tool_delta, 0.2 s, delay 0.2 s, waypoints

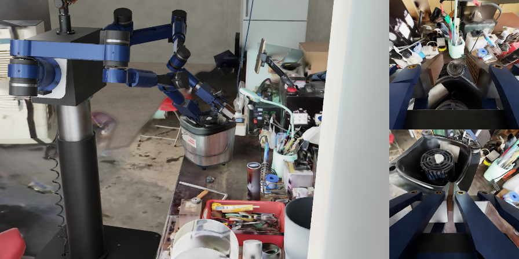R 29 730 1918, 44 70 56, 78 0 -62, 0. L 162 715 1994, 78 60 -18, -23 0 -97, 41. Camera 969, 0 37 93, 100 0 0

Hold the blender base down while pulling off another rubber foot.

R497499502500500499500 L487500507500500502501
